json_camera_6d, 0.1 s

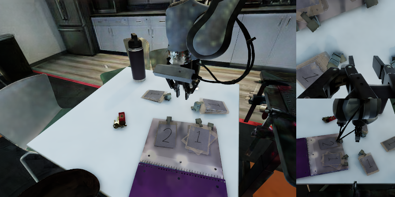R 148 -12 620, 18 76 62, -80 -25 54, 36. Camera 467, -7 -79 -61
{"arm": {"position": [0.148, -0.012, 0.620], "rotation": [-0.569, 0.596, -0.566, -0.803, -0.255, 0.538], "gripper": 0.036}}

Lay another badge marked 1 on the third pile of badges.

{"arm": {"position": [0.178, 0.014, 0.578], "rotation": [-0.104, 0.660, -0.744, -0.988, 0.019, 0.155], "gripper": 0.036}}
